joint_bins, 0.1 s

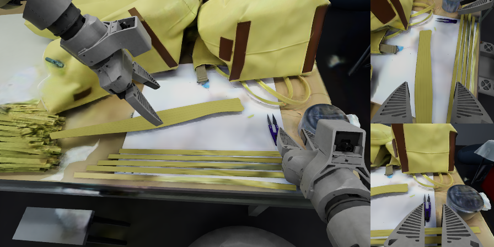R joints -72 8 -30 -129 1 -56 -33, 499 -44 76, 81 -3 -59, -3 -100 1, 41. L joints -33 69 93 -90 -27 29 -66, 546 295 130, 8 -33 -94, -97 -25 0, 113. Camera 244 131 512, 53 17 -83, 12 -98 -13

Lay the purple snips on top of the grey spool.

131 127 130 134 131 128 132 72 126 133 128 125 129 127 124 255
